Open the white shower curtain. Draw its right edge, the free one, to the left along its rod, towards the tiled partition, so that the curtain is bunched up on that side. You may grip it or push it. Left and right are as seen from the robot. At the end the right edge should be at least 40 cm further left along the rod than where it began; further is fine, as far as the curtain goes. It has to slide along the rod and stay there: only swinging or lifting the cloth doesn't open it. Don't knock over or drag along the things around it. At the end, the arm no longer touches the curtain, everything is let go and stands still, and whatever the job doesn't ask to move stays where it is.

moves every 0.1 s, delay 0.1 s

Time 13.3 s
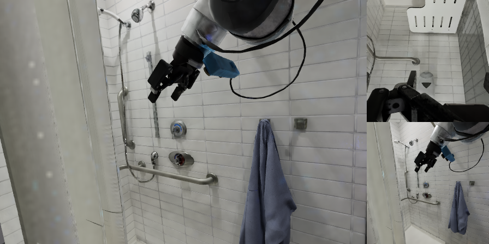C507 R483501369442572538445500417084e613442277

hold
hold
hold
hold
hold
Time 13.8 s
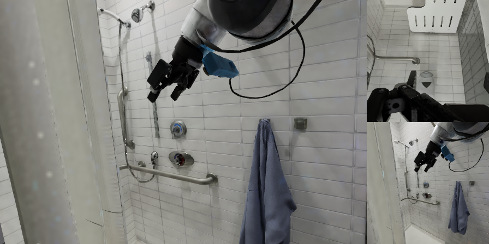C507 R483501369442572538445500417084e613442278

hold
hold
hold
hold
hold
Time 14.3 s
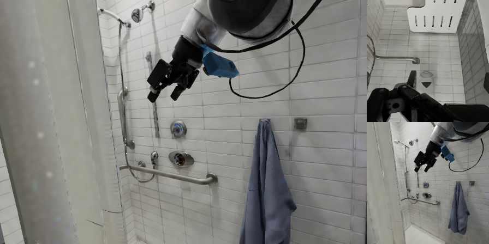C507 R483501369442572538445500417084e613442278

hold
hold
hold
hold
hold
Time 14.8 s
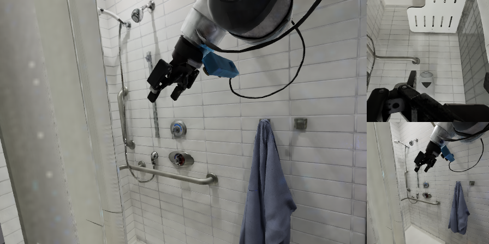C507 R483501369442572538445500417084e613442278

done
